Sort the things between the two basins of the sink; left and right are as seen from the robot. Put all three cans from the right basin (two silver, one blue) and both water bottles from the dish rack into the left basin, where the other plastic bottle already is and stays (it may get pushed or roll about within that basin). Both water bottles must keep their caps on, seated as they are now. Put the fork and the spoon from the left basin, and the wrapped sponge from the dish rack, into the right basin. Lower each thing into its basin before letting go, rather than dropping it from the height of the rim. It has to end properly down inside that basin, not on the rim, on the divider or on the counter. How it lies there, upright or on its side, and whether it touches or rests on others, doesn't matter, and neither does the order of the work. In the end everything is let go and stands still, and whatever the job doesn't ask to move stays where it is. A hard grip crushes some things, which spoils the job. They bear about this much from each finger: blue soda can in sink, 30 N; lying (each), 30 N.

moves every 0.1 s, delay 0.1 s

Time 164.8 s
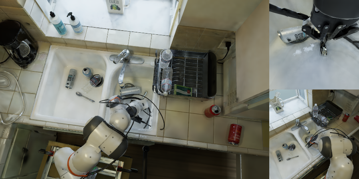C573 R510871339518591537409500542011e468725265

R498501497500500501523
R499499498500500501513
R500499498
R500499498
R500499498
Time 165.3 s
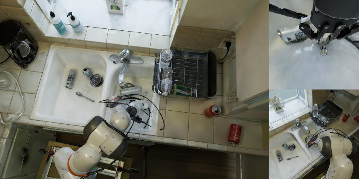C573 R510872339518591537409500542034e468725265

R500499498
R500499498
R499499499
R499499499
R498499499
R496488497
R495477495
R487458496500499503500
R480439497500498504500
R468425504500497508500
R459418509500497510500
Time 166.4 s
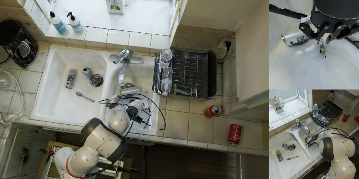C573 R509865339515591538409498541034e465720262

R465436505499499509540
R462440497498504509540
R459442490496508511539
R461445479495514510529
R466445470493519507520
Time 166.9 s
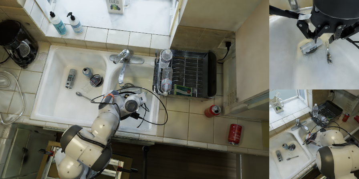C573 R498842342503593536410487542066e448705252

R472452464492523503510
R476460459491525500500
R480471463491527497500
R483478467492528496500
R485487475493528495500
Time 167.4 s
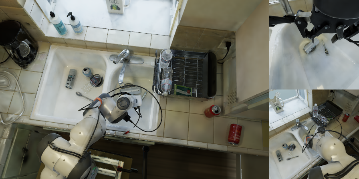C573 R492831332510596527423490563076e433698245

R488493482495529495500
R491502490499529496500
R495508496502529496500
R500515505507528499500
R503522515512526502500
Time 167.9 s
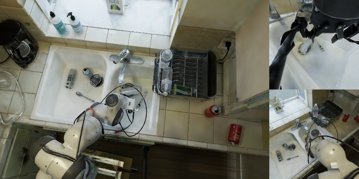C573 R490832327523596517448498585076e430697243

R504527528517523507500
R505530537520520510500
R507528546520516514500
R506525550520513515500
R503517543515509512500
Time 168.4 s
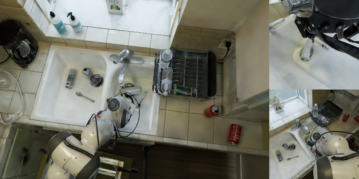C573 R492841334521594528471478593076e443701247

R503514541513508511500
R502511538511507510500
R501508537510506509500
R500506533509505508500
R500505528507503506500
